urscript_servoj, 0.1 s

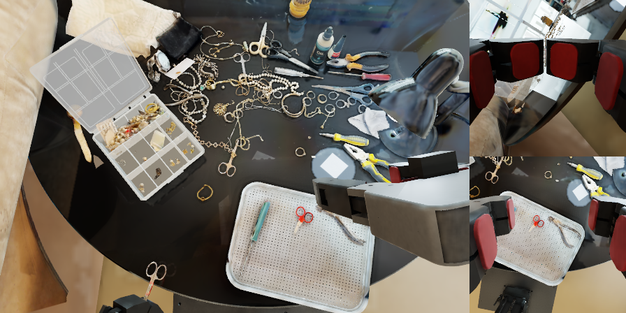R joints 58 90 -12 -96 -50 -74 -103, 364 -127 246, 30 6 -95, 17 -98 -1, 106. L joints -30 -50 153 -89 147 87 -73, 189 241 62, 92 -40 -7, -24 -40 -88, 1. Camera 253 93 753, 30 -3 -95, -2 -100 3
servoj([1.0040, 1.5703, -0.2022, -1.6749, -0.8724, -1.2880, -1.7954]) # right
rq_move(0) # right
servoj([-0.5247, -0.8668, 2.6768, -1.5558, 2.5590, 1.5218, -1.2789]) # left
rq_move(252) # left

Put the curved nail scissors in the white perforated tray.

servoj([-0.5184, -0.8715, 2.6584, -1.5571, 2.5658, 1.5160, -1.7462]) # left
rq_move(255) # left
